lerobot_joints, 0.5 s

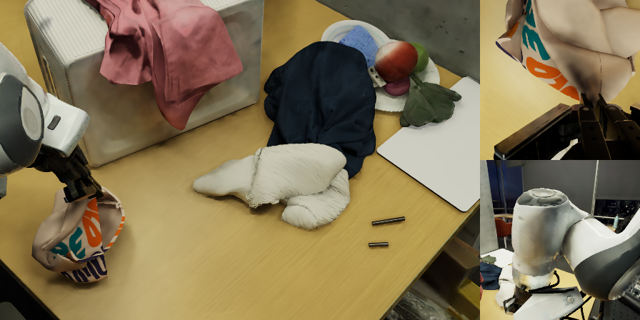R joints 49 21 -16 -127 -25 154 82, 506 305 134, 28 -13 -95, 42 91 0, 8. Camera 234 -299 947, 45 46 -76, 71 -70 0
{"j1.pos": 49.5, "j2.pos": 20.5, "j3.pos": -15.8, "j4.pos": -126.9, "j5.pos": -25.3, "j6.pos": 154.5, "j7.pos": 82.0, "grip.pos": 9}

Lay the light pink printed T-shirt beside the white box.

{"j1.pos": 49.5, "j2.pos": 20.5, "j3.pos": -15.7, "j4.pos": -126.8, "j5.pos": -25.1, "j6.pos": 154.0, "j7.pos": 81.7, "grip.pos": 67}
